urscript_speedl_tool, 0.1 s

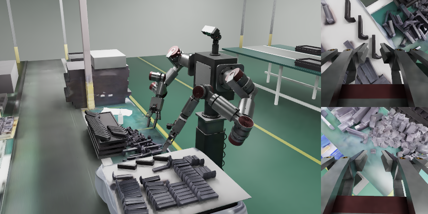R -65 809 1838, -24 84 -49, -89 0 45, 35. L 23 715 1351, -45 89 9, 19 0 98, 31. Camera 888, 0 34 94, 100 0 0

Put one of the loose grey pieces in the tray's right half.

speedl(in_tool([-0.003, 0.001, -0.005, 0.00, 0.00, 0.00]), a=5) # right
rq_move(151) # right
speedl(in_tool([0.005, -0.002, -0.024, 0.00, 0.00, 0.00]), a=5) # left
rq_move(155) # left
